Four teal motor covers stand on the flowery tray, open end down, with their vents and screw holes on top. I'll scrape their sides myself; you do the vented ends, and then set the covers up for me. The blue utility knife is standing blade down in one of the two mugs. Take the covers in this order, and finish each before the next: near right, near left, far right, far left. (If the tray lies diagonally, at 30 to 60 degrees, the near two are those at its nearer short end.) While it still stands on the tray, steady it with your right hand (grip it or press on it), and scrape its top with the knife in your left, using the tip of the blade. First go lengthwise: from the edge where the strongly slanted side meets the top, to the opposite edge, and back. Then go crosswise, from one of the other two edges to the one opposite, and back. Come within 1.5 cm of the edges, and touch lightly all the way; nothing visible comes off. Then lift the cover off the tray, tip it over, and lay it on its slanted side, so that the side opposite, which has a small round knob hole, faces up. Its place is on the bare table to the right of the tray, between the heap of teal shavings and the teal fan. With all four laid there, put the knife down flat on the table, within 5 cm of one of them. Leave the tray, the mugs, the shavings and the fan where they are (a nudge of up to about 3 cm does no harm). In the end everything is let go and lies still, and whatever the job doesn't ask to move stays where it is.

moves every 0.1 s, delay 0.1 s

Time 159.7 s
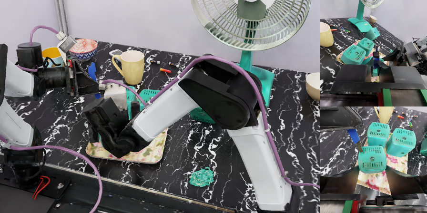C537 R471660439486535593599500515083 L464635455597506525525464410011

L510470525497504502490
R497490501501500503490 L516479533493504503490
R493480502502500505490 L520488536490505505490
R493479502502500506490 L516494526492503504490
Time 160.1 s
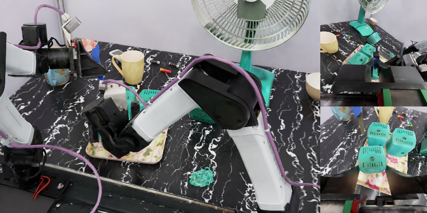C537 R471660439486535593599500515083 L468628465597510521523460411011

R493479502502500506490 L517497526493504505490
R493479502502500506490 L520499526493504505490
R493479502502500506490 L518497523495504504490
R493479503502500506490 L521500524495505505490
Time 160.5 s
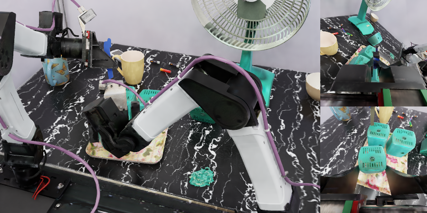C537 R471660439486535592599500515083 L474630475597518516522453414011

R494479503503500506490 L523503523495505506490
R493479503503500506490 L520499520497505504490
R493481502502500506490 L520502517497505504490
R493481503503500506490 L517504513496505504490
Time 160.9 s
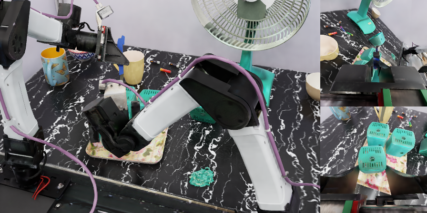C537 R471660439487536592599499515083 L481634482596525510522449417011

R494477502503500506490 L513498511498504503490
R494474500503501507490 L509494506500503501490
R496461498501500508490 L502492500
R496452496499499510490 L501489500502502498490
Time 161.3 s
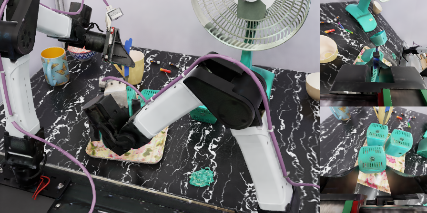C537 R472656439487537592599499515083 L484636484595529507523447418011

R498445495495498513490 L501487500503502497490
R500443495492497517490 L501487501503502497490
R501460496492497514490 L501487501503502497490
R507468495487497514490 L501487500503502497490
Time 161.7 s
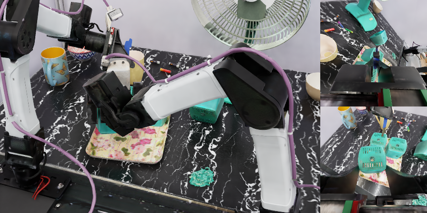C537 R472638436478540589598513518083 L484635484595529507522448418011

R512475493483497514490 L501490499502502497490
R517478490478497515490 L501493497
R520474488476498516490 L501494497
R521479485475500516490 L500495498
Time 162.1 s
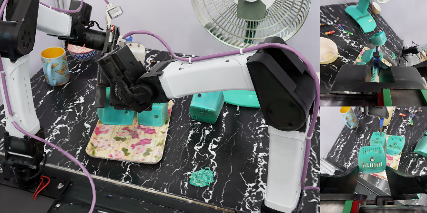C537 R479630434472553580595527515083 L484634484596528506520447417011

R521488483473501514490 L500496499
R522500481471503512490 L500497500
R522505482471504510490 L500498500
R521507483471506510490
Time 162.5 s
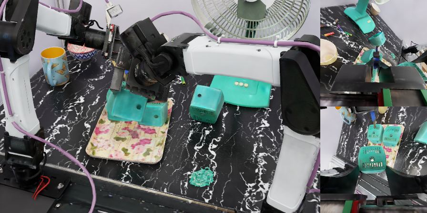C537 R488628431471570565593537502083 L484633484596526506519449416011

R521506484472508510490
R520505486473509509490
R519505487473510509490
R518506489474511509490
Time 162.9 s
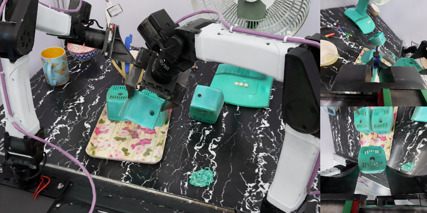C537 R497629427472583548590540483083 L484633484596526506519449416011

R517510491474512508490
R517514493473512507490
R516517494473513507490
R515520497473513507490
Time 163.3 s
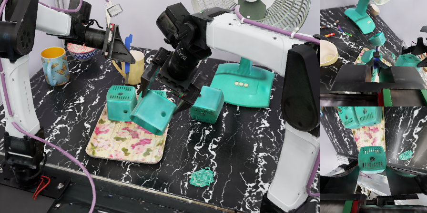C537 R504630425472590534585539465083 L484633484596526506519449416011

R515521497473514507490
R514520499473514507490
R514518501474515508490
R514518502475515509490
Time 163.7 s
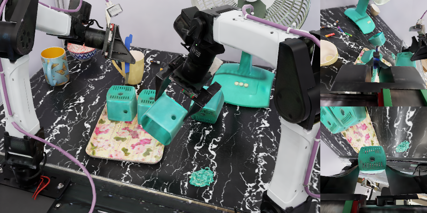C537 R512635425472595514575531442083 L484633484596526506519449416011

R515519503475516509490
R515519504475516510490
R515519505475517510490
R516519506476517512490
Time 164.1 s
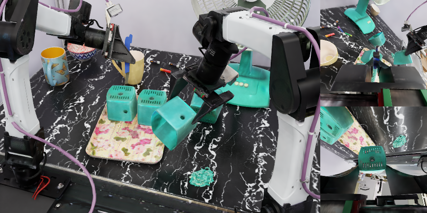C537 R519639427468595502564523426083 L484633484596526506519449416011

R517518506476518513490
R518518507477518514490
R519520506477519514490
R521521505478519516490
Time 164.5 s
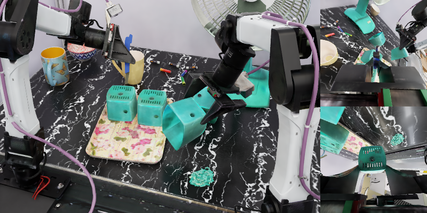C537 R528642432457590493545514412083 L484633484596526506519449416011

R522522504478519517490
R523524502479519518490
R521526502480519518490
R511521498484514515490
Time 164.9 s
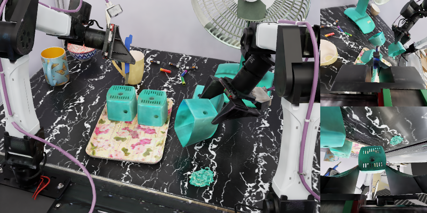C537 R537647434445583490526505403083 L484633484596526506519449416011

R502522498488510513490
R496523499491507511490
R494526500492507510490
R494524500492506509490
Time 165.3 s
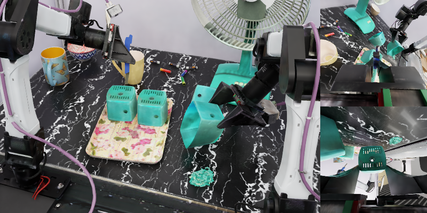C537 R539651434440580489520502402083 L484633484596526506519449416011

R493522500494505507490
R493519500495504506490
R493519499495503506490
R492519498494503506490
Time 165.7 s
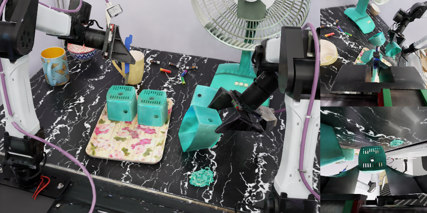C537 R538654434439579490518502402083 L484633484596526506519449416011

R491520497494503506490
R491521496494503506490
R492518496494503506490
R493515497494503506490
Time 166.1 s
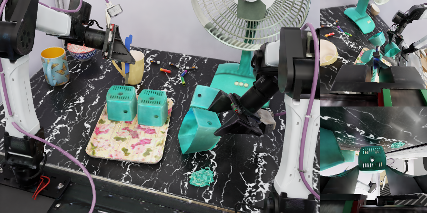C537 R538657435439578491517502401083 L484633484596526506519449416011

R493512497494502505490
R493511496494502505490
R493511495493502505490
R493511495493502505490
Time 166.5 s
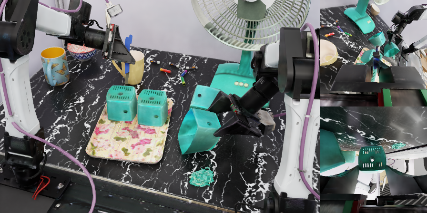C537 R538657435438578491516502401083 L484633484596526506519449416011

R494510496494501505490
R495506497496501504490
R497501499
R498498500
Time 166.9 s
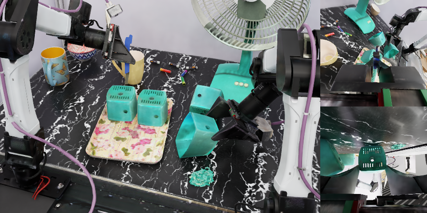C537 R536660434435575488515497401083 L484633484596527506519449416011

R499498500
hold
hold
hold
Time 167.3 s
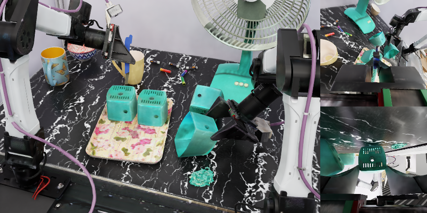C537 R536660434434574488515497401083 L484633484596527506519449416011

R497493503503500502514
R493487507504500505500
R493487507504500505500
R495489506504500503500
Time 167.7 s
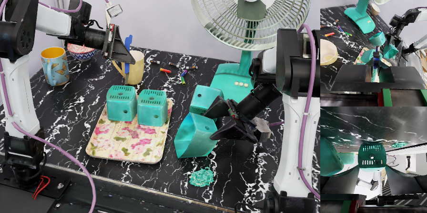C537 R535659434432572488515497401086 L484633484596527506519449416011

R499492506504500501500
R501494506504500500500
R503496504503500498500
R504498503503499496500
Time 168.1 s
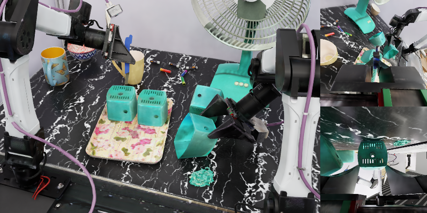C537 R534658434430571488515498401086 L484633484596527506519449416011

R509493502502499495500
R513488501501499494500
R520476501500499494500
R526467499500499493500
R523472496500499494500
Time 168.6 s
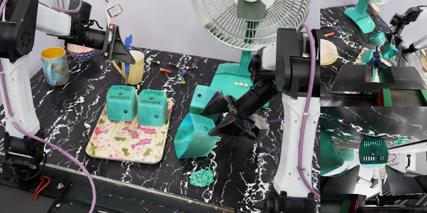C537 R535654436431572488515498401086 L484633484596527506519449416011

R518481493499499495500
R511491491498498495500
R508496492499498496500
R507497495500498496500
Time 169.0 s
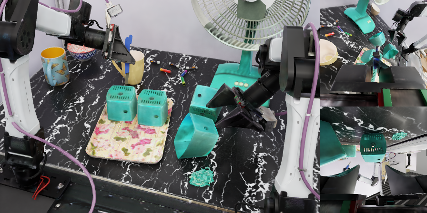C537 R538650435432572488514497401086 L484633484596527506519449416011

R507497497501498496500
R507497498501499496500
R506497499501499497500
R504497500
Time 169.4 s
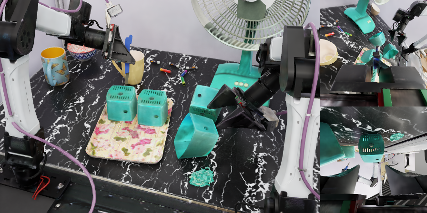C537 R540650434434574487516497401086 L484633484596527506519449416011

R502498500
hold
hold
hold
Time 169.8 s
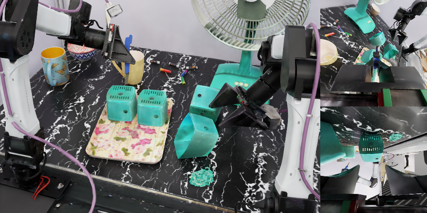C537 R540649434435575487516497401086 L484633484596527506519449416011

hold
R498500503504497497500
R496499506507494493500
R494497510511489489500
R492495514515486486500
R490496514517484485500
R490498513518484484500
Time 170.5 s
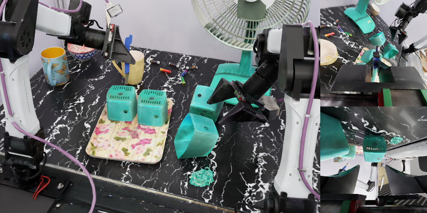C537 R539648437445583489526505404086 L484633484596527506519448416011

R492499515519484483500
R493499518520484483500
R493499522522484483500
R492499523522484483500
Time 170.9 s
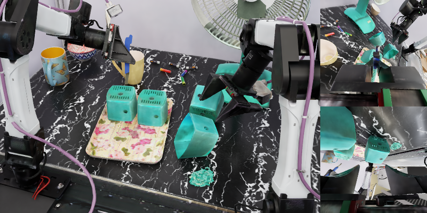C537 R536646439458591494542514411086 L484633484596527506519448416011

R492499524523484483500
R491497526524484484500
R490496528525485484500
R490495530526485484500
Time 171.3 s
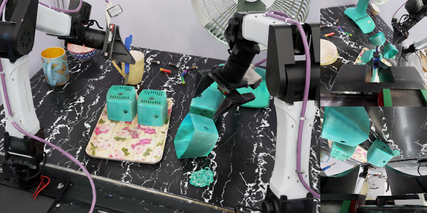C537 R533646443473596505560521423086 L484633484596527506519448416011

R488494532527485484500
R487494534527485484500
R486493535528486485500
R485492536528486485500
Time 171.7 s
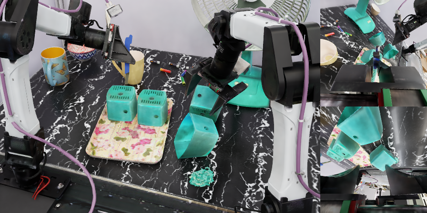C537 R529645446483597518573525436086 L484633484596527506519448416011

R484491537529487485500
R482492536529487485500
R480493535529488484500
R479495533528488484500
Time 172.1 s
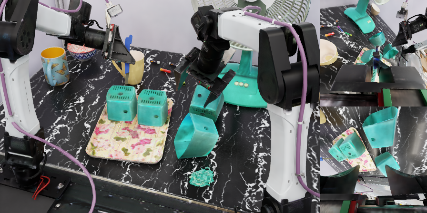C537 R524643453490592537584528453086 L484633484596527506519448416011

R478496532528489484500
R477495532529489485500
R476494530530490485500
R473492530531491486500
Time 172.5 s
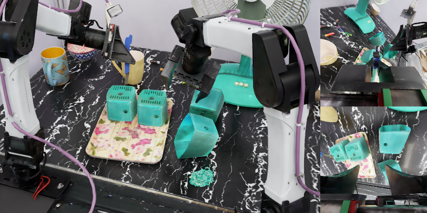C537 R517644457497585553593522471086 L484633484596527506519448416011

R470490528532492486500
R468490527533493486500
R468491522533494487500
R468491519534495488500
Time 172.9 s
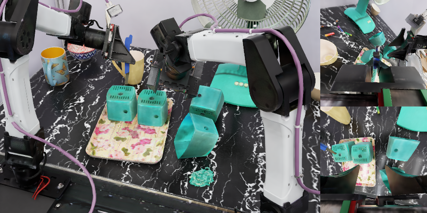C537 R507646459500569572599512488086 L484633484596527506519448416011

R469493513533497489500
R471492510531499491500
R478490511526501494500
R484493510523502497500
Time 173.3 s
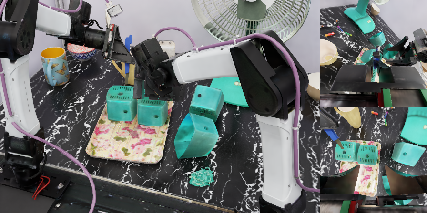C537 R499646458501554584600503497086 L484633484596527506519448416011

R489500510519503498500
R491508506516503497500
R489509504513502498500
R491510505510502499500
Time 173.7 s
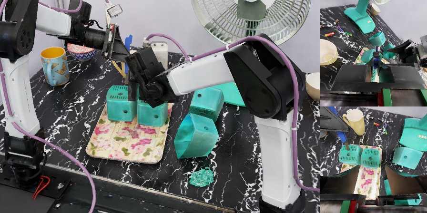C537 R497646459502543590600500498086 L484633484596527506519448416011

R494512506508503500500
R496513507507503500500
R496516506506503500500
R497517504506502500500
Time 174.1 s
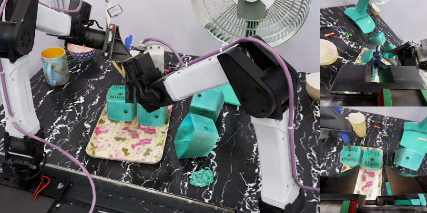C537 R496647460503540592600500497086 L484633484596527506519448416011

R497514503505502500500
R497511502505502501500
R497508502504502501500
R497508502504502501500
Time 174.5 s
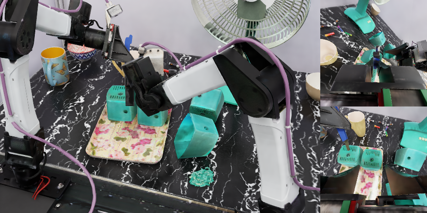C537 R496648461503539592600499497086 L484633484596527506519448416011

R497509501504502501500
R497509501504502501500
R497508501503502501500
R497504502503501501500
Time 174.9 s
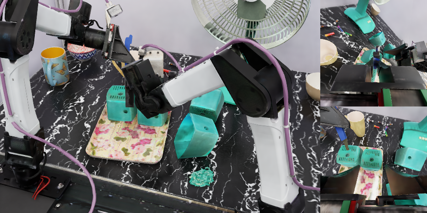C537 R497652460504538592600498496086 L484633484596527506519448416011

R497497503503501502500
R498494503503501503500
R499496501
R499498500
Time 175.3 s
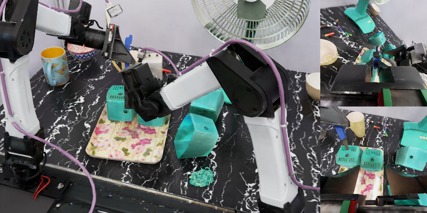C537 R496651461505535593600500495086 L484633484596527506519448416011

hold
hold
hold
R497499500500498500500 L504500501499499499490
R495498501500496501500 L509501501498498498490
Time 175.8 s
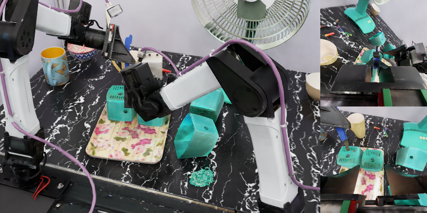C537 R496651461505535594600500495086 L484633484596526506520448417011

R496504503500498501500 L514500502498497496490
R497509504500500501500 L517499504499497495490
R498516505500502501500 L520495505501498493490
R500523506499504500500 L521493506503498491490
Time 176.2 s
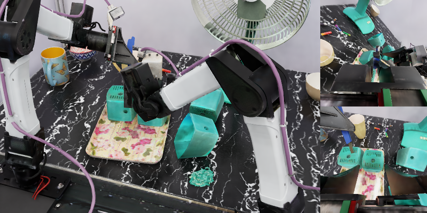C537 R495653462505535593600500495086 L488633483597523507519445419011

R500525507499505500500 L522495503504500490490
R500521507500505500500 L522497500505503490490
R499510507501504502500 L518495501505503492490
R497500507502503503500 L515496502505504493490
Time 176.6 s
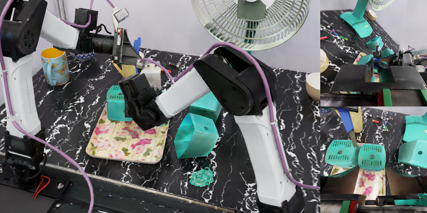C537 R496662462509538592600497492086 L494634483599516506514445418011

R497493507503503503500 L512498501505504494490
R497492507503502503500 L512502499505505494490
R497492507502502502500 L509502498503505496490
R497492507502502502500 L507502499503504497490
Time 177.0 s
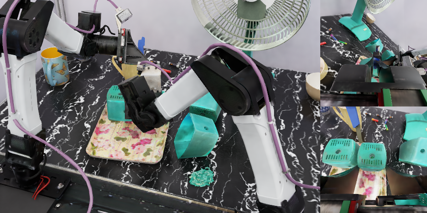C537 R496661462509537592600498490086 L496635484599512504510446416011

R497493506 L505502501503503497490
R499496504 L505503503503503497490
L506505504503503498490
R501502500 L505503503502502498490
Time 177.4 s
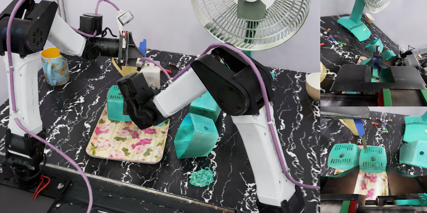C537 R495659464510535593599500489086 L497637484599511503508446416011

R501502500 L504498502503502498490
L504494502504502498490
L504494501503502498490
L504495501503502498490
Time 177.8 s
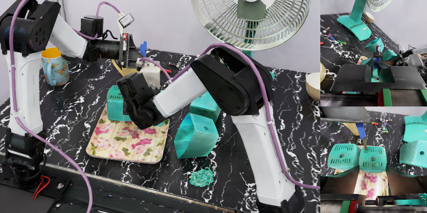C537 R495659464510535593599500489086 L497638485599511502508446416011

L504495501503502498490
L503495501503501499490
L503496502
L502496502
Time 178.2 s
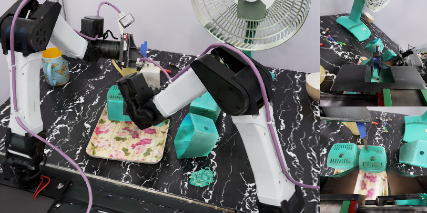C537 R495660464510536593599500489086 L497638484599510501507447415011

L501496502
L500498501
hold
hold
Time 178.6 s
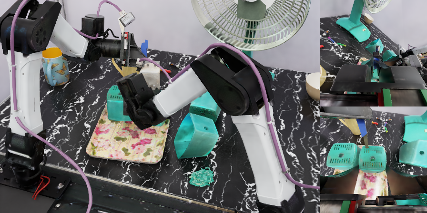C537 R495660464510536593599500489086 L498637485600510501506448415011

R499500500500499500460
R499500500500499500460
R499500500500499500460
R499500500500499500460
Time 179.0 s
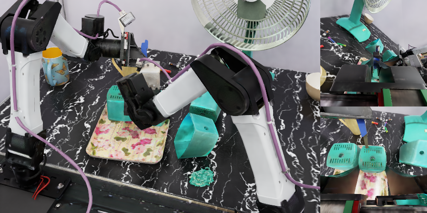C537 R495660464510536593599500489082 L498637485600510501506448415011

R499500500500499500460
hold
hold
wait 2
R499501500 L501503508
